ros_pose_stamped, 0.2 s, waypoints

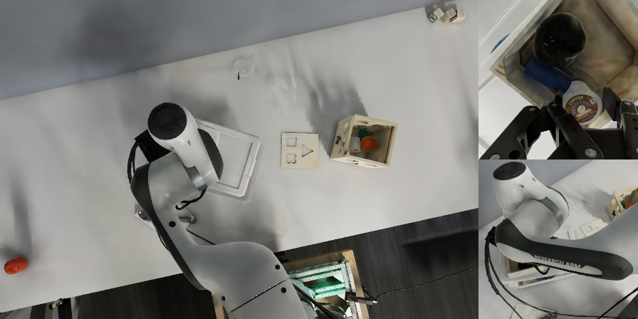R 627 219 168, -1 7 -100, 94 35 2, 51. Camera 519 84 963, 4 0 -100, -21 -98 -1
pose: {position: {x: 0.6267, y: 0.2192, z: 0.1680}, orientation: {x: -0.568, y: -0.822, z: -0.026, w: 0.022}}
gripper: {position: 0.0511}

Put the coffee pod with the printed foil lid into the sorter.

pose: {position: {x: 0.6269, y: 0.2198, z: 0.1665}, orientation: {x: -0.568, y: -0.822, z: -0.030, w: 0.022}}
gripper: {position: 0.0516}
